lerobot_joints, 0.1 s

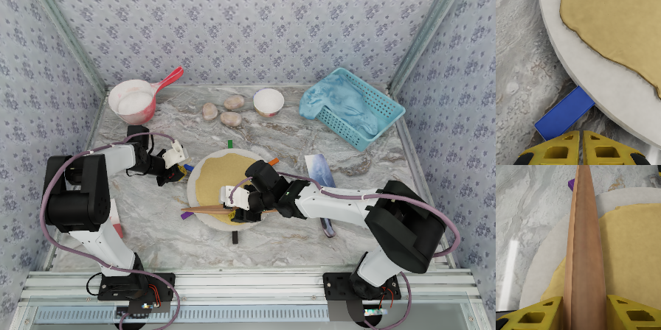R joints 51 93 47 -3 -23 -33, 198 48 72, 7 72 -69, 99 1 11, 27. L joints 0 104 55 -27 38 65, 346 215 24, 22 -60 -77, -93 -37 3, 0. Camera -113 -3 857, 50 0 -86, 0 -100 -1
{"right_j1.pos": 51.4, "right_j2.pos": 93.0, "right_j3.pos": 47.3, "right_j4.pos": -2.8, "right_j5.pos": -23.0, "right_j6.pos": -32.9, "right_grip.pos": 29, "left_j1.pos": 0.1, "left_j2.pos": 103.9, "left_j3.pos": 55.3, "left_j4.pos": -26.8, "left_j5.pos": 37.9, "left_j6.pos": 65.0, "left_grip.pos": 0}

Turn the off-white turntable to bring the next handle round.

{"right_j1.pos": 52.0, "right_j2.pos": 90.7, "right_j3.pos": 46.0, "right_j4.pos": -0.3, "right_j5.pos": -21.1, "right_j6.pos": -31.6, "right_grip.pos": 18, "left_j1.pos": -0.4, "left_j2.pos": 104.6, "left_j3.pos": 55.4, "left_j4.pos": -25.4, "left_j5.pos": 37.0, "left_j6.pos": 64.4, "left_grip.pos": 0}
